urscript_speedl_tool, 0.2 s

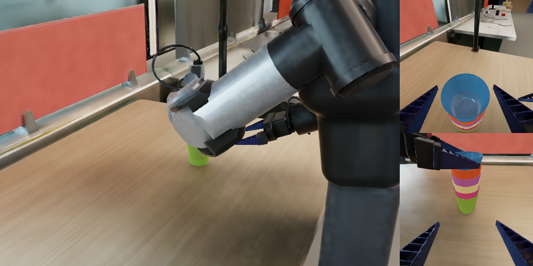R 124 511 1262, -90 33 28, 29 0 96, 103. L -1 437 1306, 5 30 95, 100 0 -5, 103. Camera 618, 0 37 93, 100 0 0

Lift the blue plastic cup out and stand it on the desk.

speedl(in_tool([0.000, 0.000, 0.000, 0.00, 0.00, 0.00]), a=5) # right
rq_move(0) # right
speedl(in_tool([0.004, 0.002, 0.000, 0.00, 0.00, 0.00]), a=5) # left
rq_move(0) # left
